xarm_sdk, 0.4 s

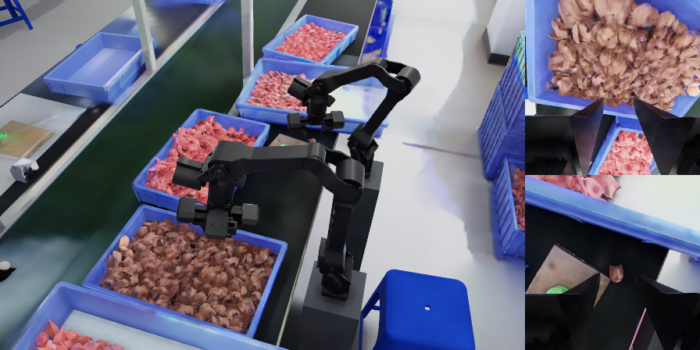R 184 -333 42, 10 -28 -95, -94 -35 0, 50. L 304 254 148, 16 1 -99, 95 27 15, 43. Camera -9 869 968, 22 -70 -68, -96 -29 -1
right.set_servo_cartesian([183.5, -332.7, 41.8, 179.8, -17.3, -69.5])
right.set_gripper_position(493)
left.set_servo_cartesian([304.0, 254.4, 148.1, 171.1, 2.2, 105.8])
left.set_gripper_position(424)

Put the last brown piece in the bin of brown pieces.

right.set_servo_cartesian([183.4, -332.5, 41.6, 179.8, -17.3, -69.5])
left.set_servo_cartesian([276.7, 360.5, 162.6, 171.0, 2.2, 126.2])
left.set_gripper_position(422)
